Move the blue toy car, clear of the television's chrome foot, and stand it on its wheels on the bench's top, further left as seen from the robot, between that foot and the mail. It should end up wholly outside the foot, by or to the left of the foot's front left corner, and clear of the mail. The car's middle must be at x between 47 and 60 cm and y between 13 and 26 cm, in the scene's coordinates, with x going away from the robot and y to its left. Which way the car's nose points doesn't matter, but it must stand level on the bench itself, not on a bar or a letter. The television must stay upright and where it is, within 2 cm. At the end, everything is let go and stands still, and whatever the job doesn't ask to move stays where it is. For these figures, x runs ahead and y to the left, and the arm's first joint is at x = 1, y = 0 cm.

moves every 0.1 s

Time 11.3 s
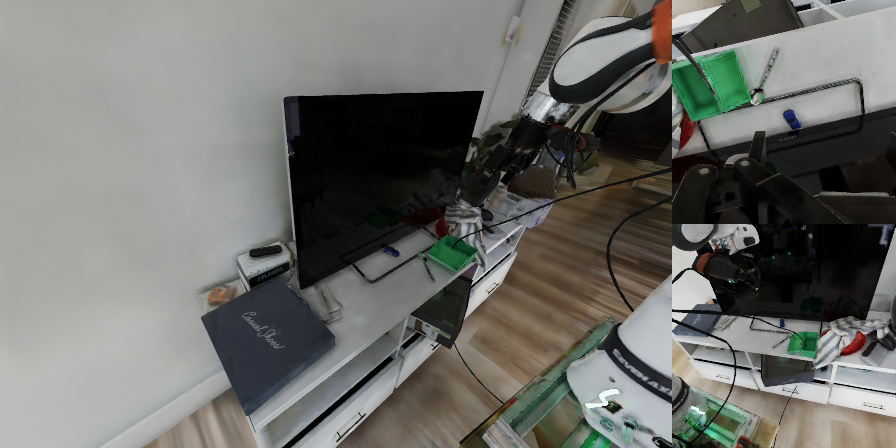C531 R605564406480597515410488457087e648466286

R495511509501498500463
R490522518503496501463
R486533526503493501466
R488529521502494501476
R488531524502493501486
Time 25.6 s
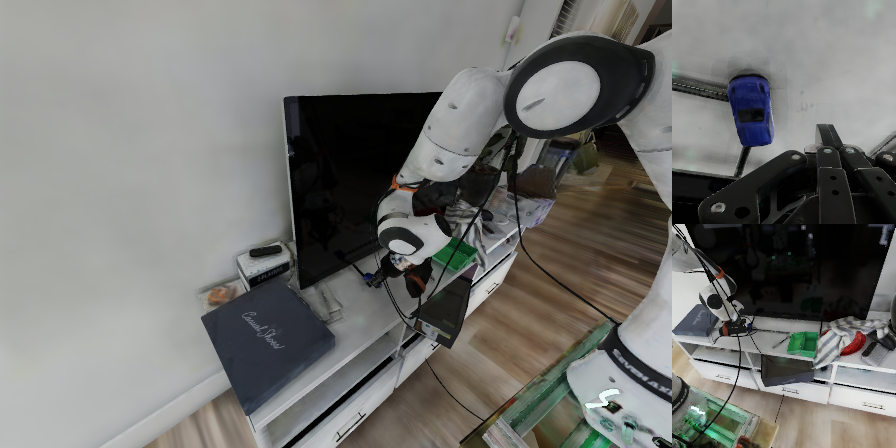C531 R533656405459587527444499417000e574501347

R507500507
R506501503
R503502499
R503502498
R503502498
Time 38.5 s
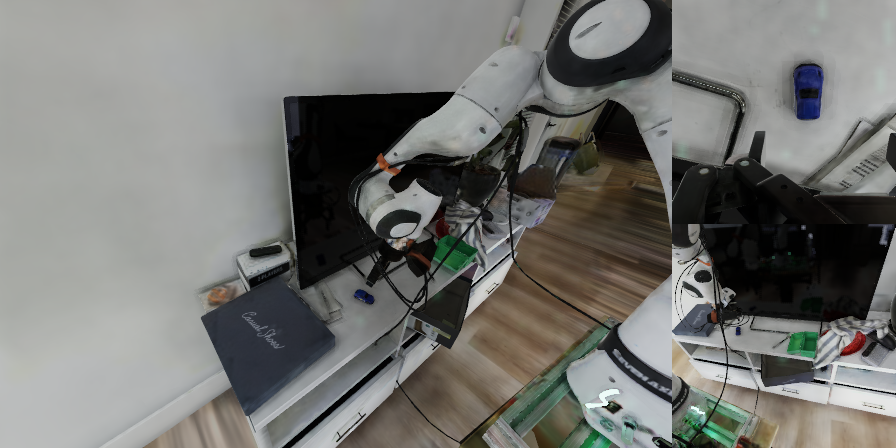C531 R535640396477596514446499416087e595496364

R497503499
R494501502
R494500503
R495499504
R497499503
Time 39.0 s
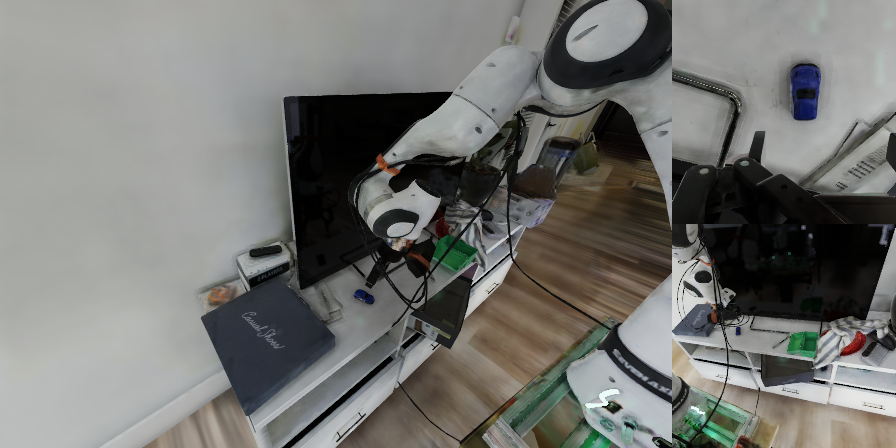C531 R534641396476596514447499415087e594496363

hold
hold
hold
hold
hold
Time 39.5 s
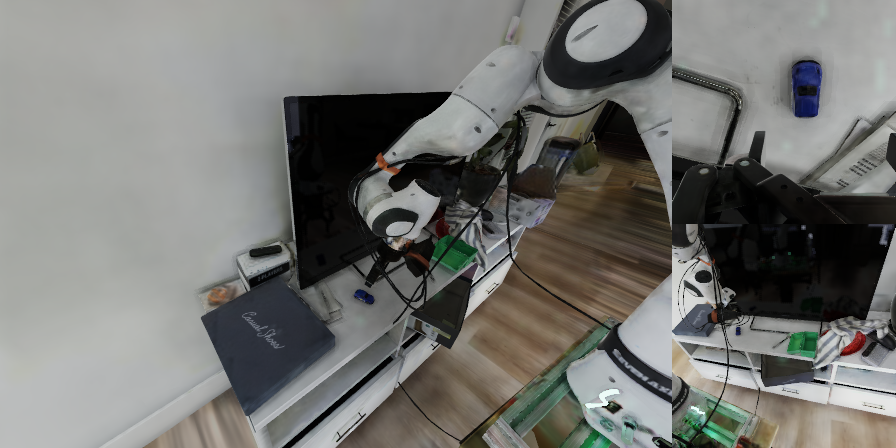C531 R534641396476596514447499415087e594496363

hold
hold
hold
hold
hold
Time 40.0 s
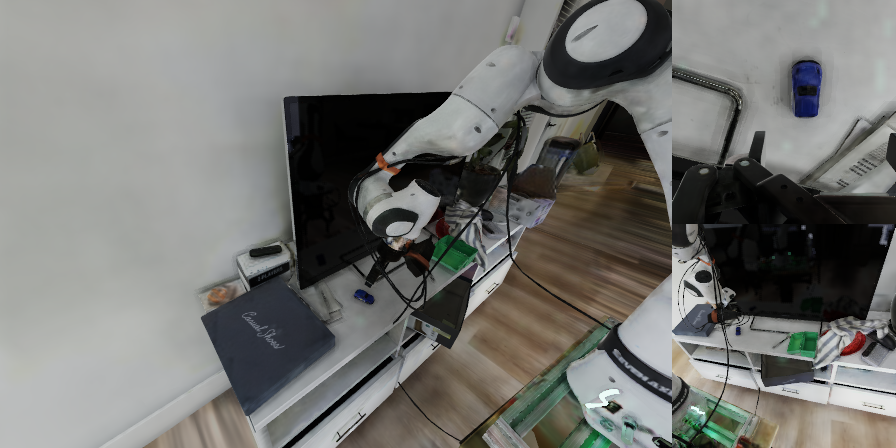C531 R534641396476596514447499415087e594496363

hold
hold
hold
hold
hold
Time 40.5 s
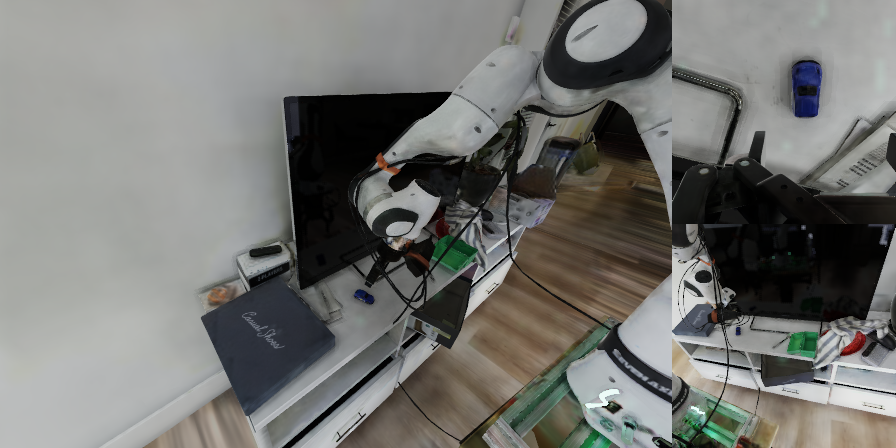C531 R534641396476596514447499415087e594496363

done
